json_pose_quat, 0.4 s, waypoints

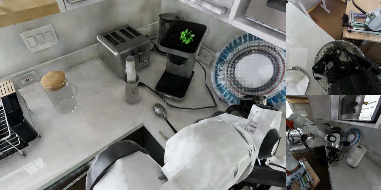R 358 -329 81, -51 -13 -85, -16 98 -5, 43. Camera 92 -54 802, 62 23 -75, 35 -94 0
{"arm": {"position": [0.358, -0.329, 0.081], "rotation": [0.272, 0.072, -0.958, 0.049], "gripper": 0.043}}

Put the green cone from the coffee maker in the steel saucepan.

{"arm": {"position": [0.362, -0.327, 0.117], "rotation": [0.278, 0.069, -0.957, 0.046]}}
